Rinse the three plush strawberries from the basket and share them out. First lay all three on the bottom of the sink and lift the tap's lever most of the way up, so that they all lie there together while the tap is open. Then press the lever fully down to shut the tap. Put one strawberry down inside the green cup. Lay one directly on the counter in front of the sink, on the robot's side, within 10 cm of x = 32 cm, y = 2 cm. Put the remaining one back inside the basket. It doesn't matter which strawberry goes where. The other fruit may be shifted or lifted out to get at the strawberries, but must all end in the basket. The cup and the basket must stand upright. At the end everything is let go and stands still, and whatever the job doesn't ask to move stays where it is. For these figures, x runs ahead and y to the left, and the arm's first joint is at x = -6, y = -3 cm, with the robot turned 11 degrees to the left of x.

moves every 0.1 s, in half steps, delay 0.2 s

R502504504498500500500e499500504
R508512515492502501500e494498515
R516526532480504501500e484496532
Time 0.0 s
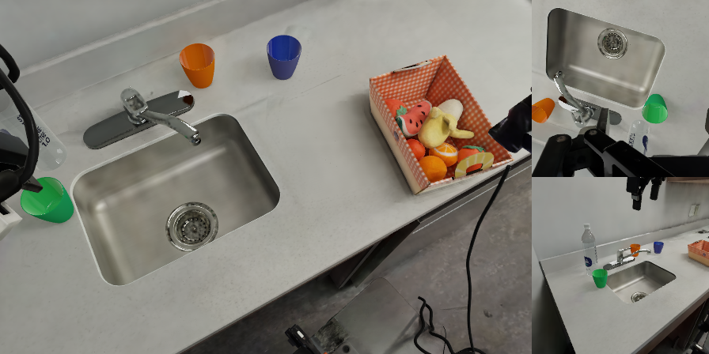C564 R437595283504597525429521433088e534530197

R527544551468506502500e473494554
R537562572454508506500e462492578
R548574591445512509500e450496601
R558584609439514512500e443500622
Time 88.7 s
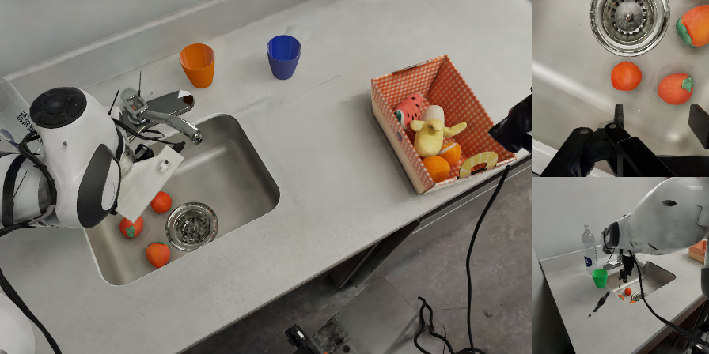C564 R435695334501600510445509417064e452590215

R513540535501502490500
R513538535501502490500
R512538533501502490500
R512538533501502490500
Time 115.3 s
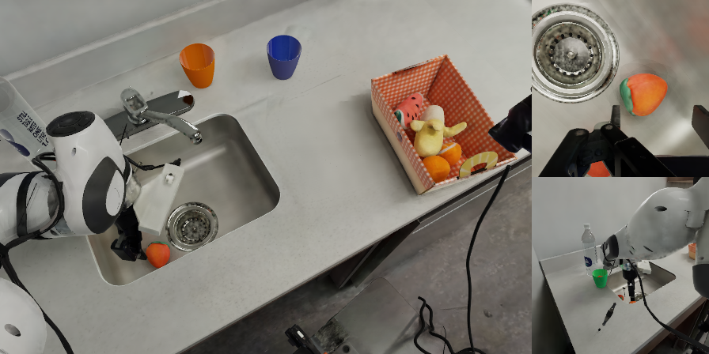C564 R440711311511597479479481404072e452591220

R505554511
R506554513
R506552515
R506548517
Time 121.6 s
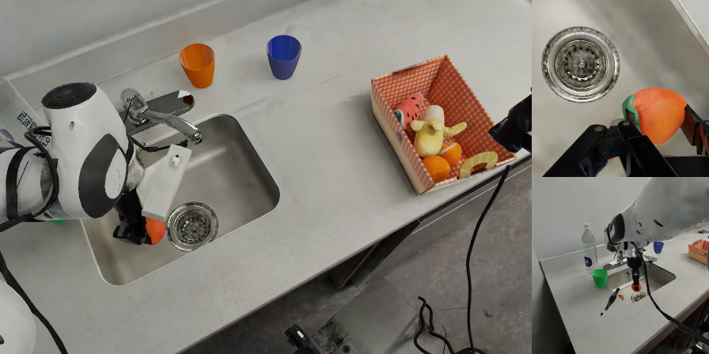C564 R446692312510598480478483404046e454582215

R577426422e533444415
R571440428e530456422
R570460433
R571478437
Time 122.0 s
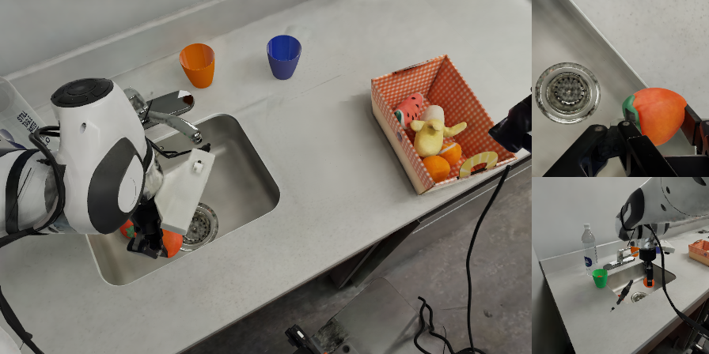C564 R458680302510597479477482404046e459572204

R563488440500494500490
R543490458502494502490
R523504477504494503490
R505514493504494503490
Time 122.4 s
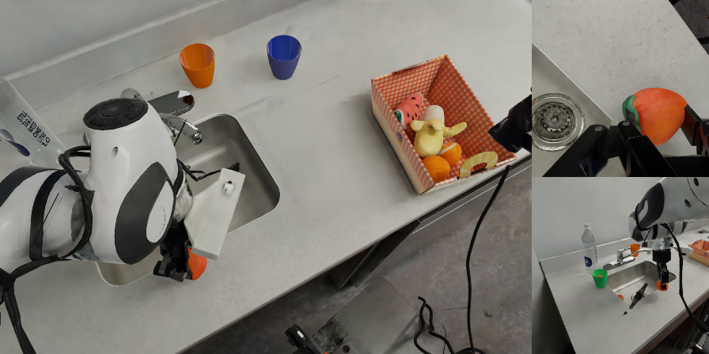C564 R469678293511597477476480405046e461569196

R494520503505494505490
R487522508505494507490
R483520510505494507490
R484516514505496507490
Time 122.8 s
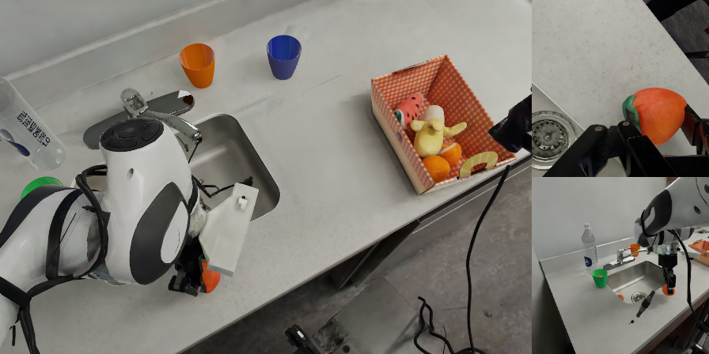C564 R475681288513596477476480405046e462569193

R484512516505496507490
R486510518505496507490
R486510520505496507490
R486510520505496507490
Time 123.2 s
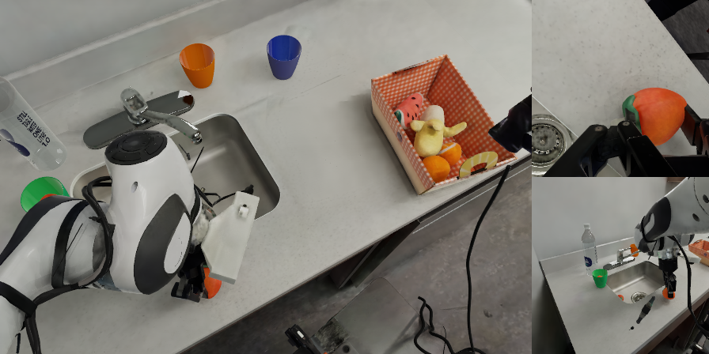C564 R475685286513597477477481405046e461570193

R485506522505496507490
R485500522505496507490
R483496522505496505490
R483494522505496505490
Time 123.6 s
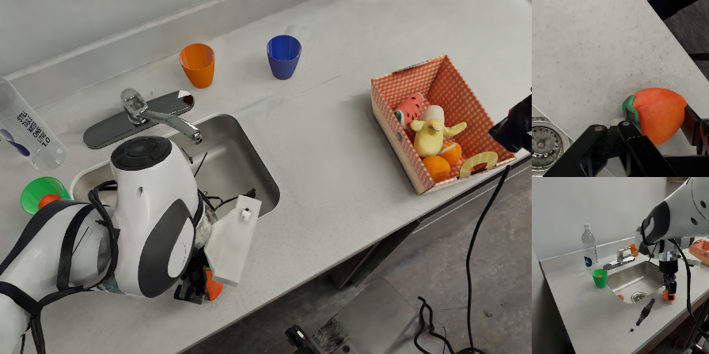C564 R475687286512597477477480405046e461571193

R483494522505496505490
R483494522505496505490
R482494520505496505490
R486494518502496504490
R488494514
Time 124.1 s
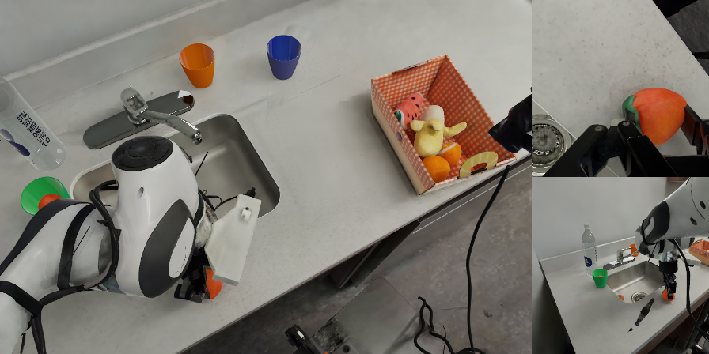C564 R475688287511597478478481404046e461571194

R493496509
R496498502
hold
R501500496
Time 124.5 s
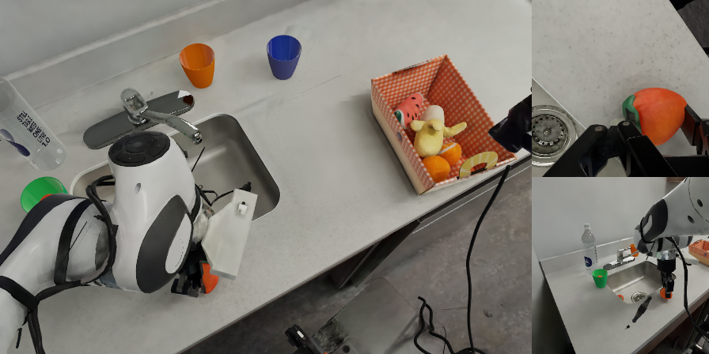C564 R473687289510597480480482404046e461571194

R501500496
R501500496
R501500496
R501500496
R501500496
R501500496
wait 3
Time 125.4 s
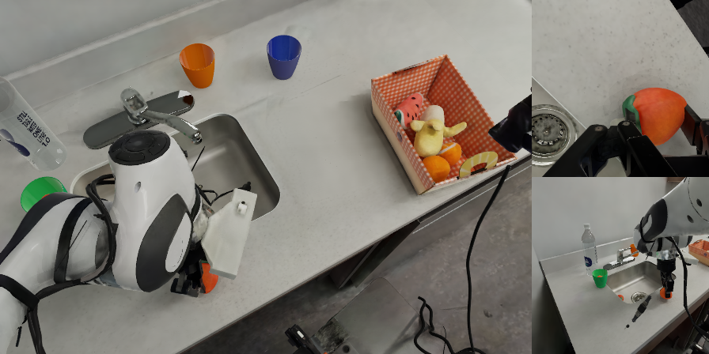C564 R473687289510597479480482404046e461571194

hold
R502500500500500500524
R502500500500500500524
R502500500500500500524
R502500500500500500518
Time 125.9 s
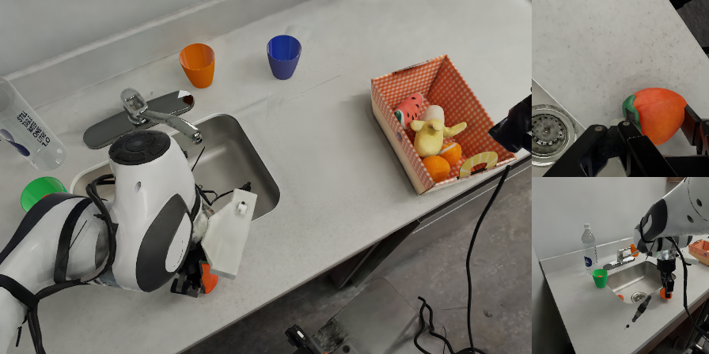C564 R473687289510597479480481404049e461571194

R502500500500500500506
hold
hold
hold
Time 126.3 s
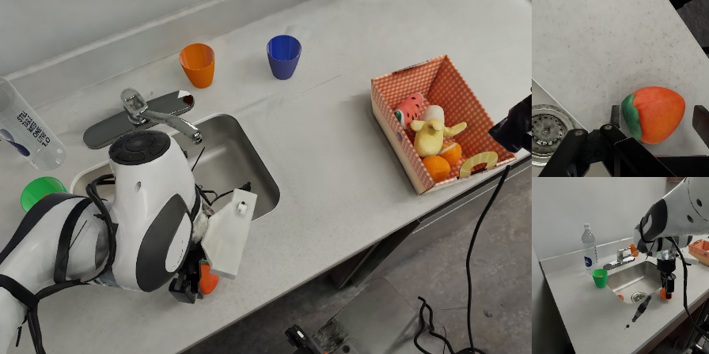C564 R473687289510597479480481404070e461570194

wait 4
R497456510
R492412519
R463392543504498503500
R433394563509496505500
R414432567509494505500
R409468564506496503500
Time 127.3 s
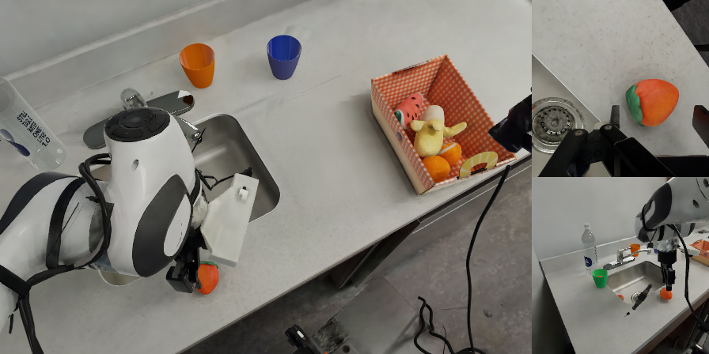C564 R472677293508598481480482404070e462569194

R411492562504498501500
R437502546
R436514551502502502500e484516548
R432524555504502501500e480522549
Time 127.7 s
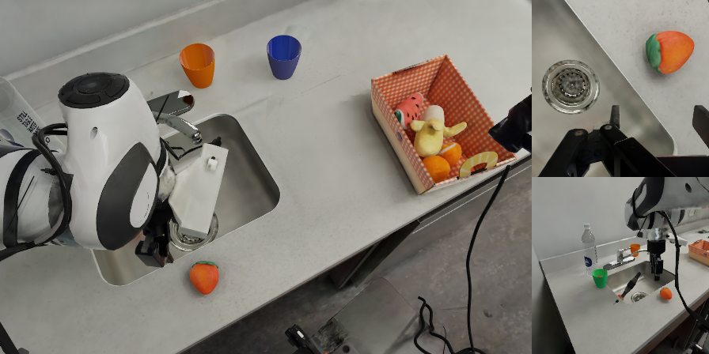C564 R460671301505599486485486402070e462569196

R419532561506502503500
R434528551506502501500
R434538555508502501500
R433544559508502501500
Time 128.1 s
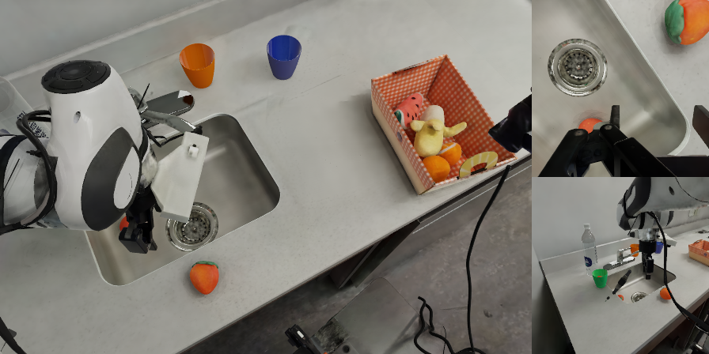C564 R452673307503599486488486402070e460570202

R426554566510502501500
R442548554510504499500
R443554556510504499500
R439562556510504499500
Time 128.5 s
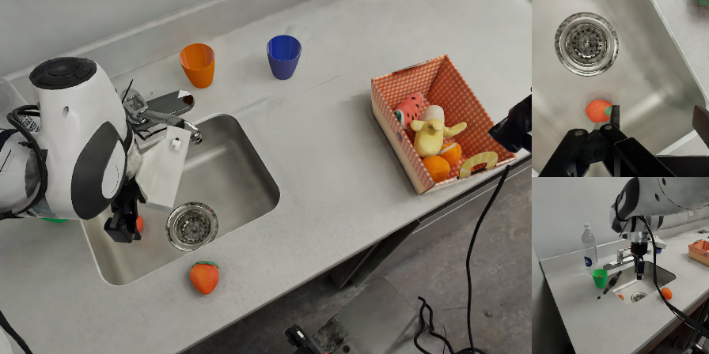C564 R444677313500599488490488401070e458572208

R429570560510502501500
R444558550510502499500
R448564547510502499500
R446572547510504501500
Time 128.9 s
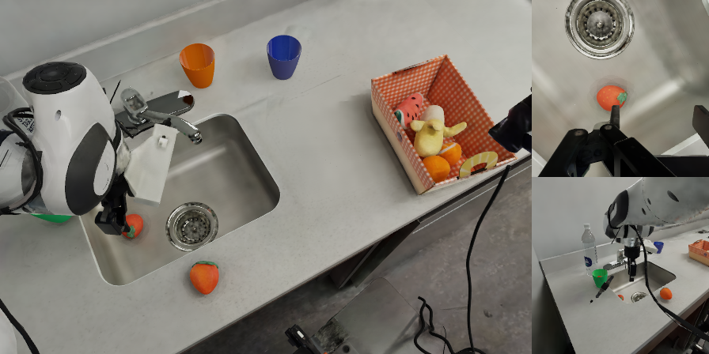C564 R436683319498600491492491401070e456577213

R441578546510502503500
R451568541508504501500
R462568533506504499500
R469562528504504499500
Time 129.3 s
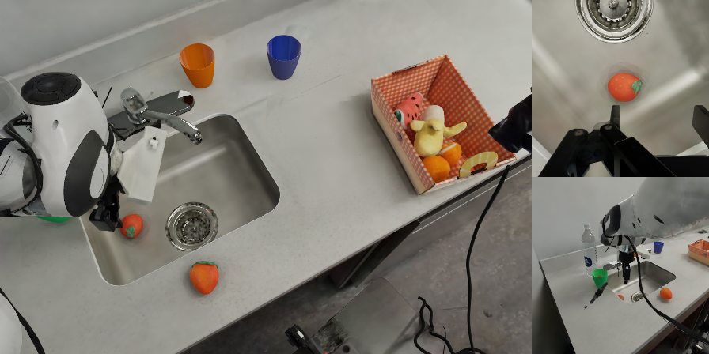C564 R430690323496600494493494400070e454583216

R471560524504504499500
R475554521504506499500e490550517
R476550519504506499500
R480544517504506498500
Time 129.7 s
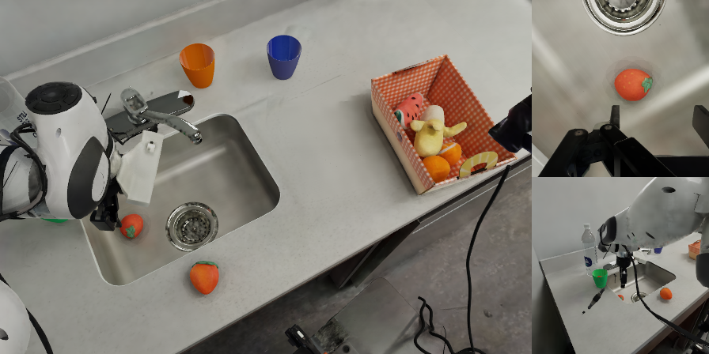C564 R427697326495600495494495400070e452588219

R482542514504504498500
R481540512504504498500
R479540513504506499500
R481540512502506500500
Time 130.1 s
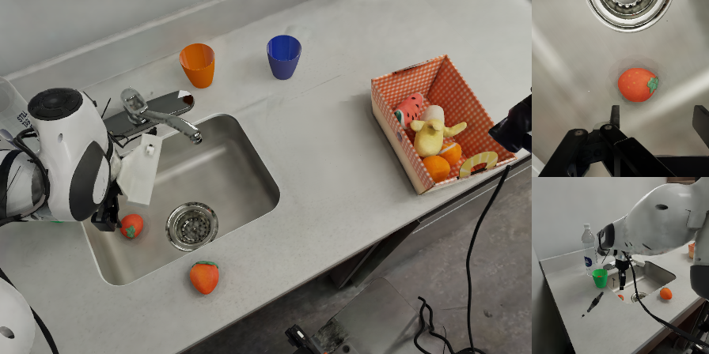C564 R426701327495600496494495400070e452592220

R483534512502506500500
R485528512502506500500
R487524512502508500500
R487522510502508500500
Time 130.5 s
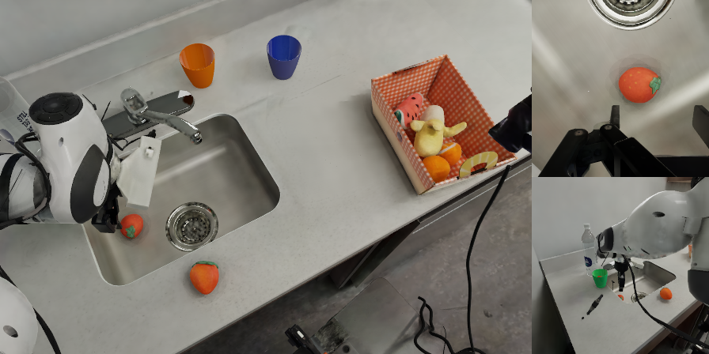C564 R425704327496600496495495400070e451593221

R487520510502506500500
R487522508502506500500
R489520507502506500500
R493514507
